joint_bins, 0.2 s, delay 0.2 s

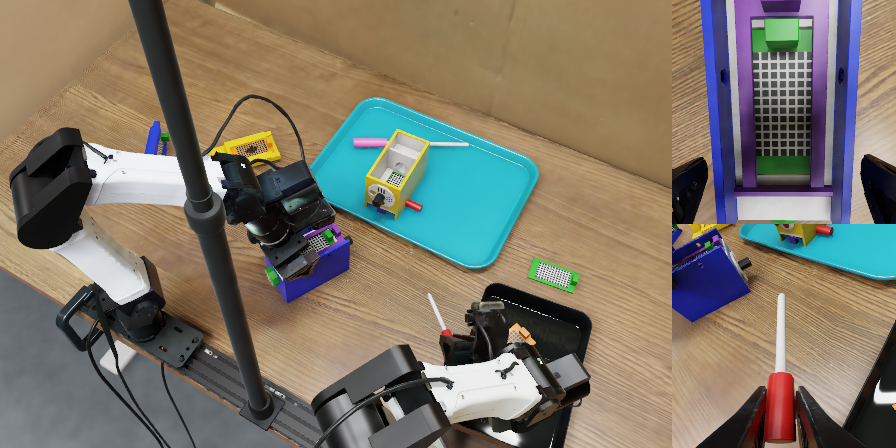R joints -35 65 28 -56 -57 -70, 191 -212 121, 48 68 -56, 65 -70 -31, 15. L joints -38 77 45 -42 -5 -12, 218 92 96, 26 -12 -96, -44 -90 -1, 89. Camera -259 -285 1067, 48 29 -83, 51 -86 -1

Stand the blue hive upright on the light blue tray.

160 123 110 172 129 165 0 128 132 126 134 128 128 254
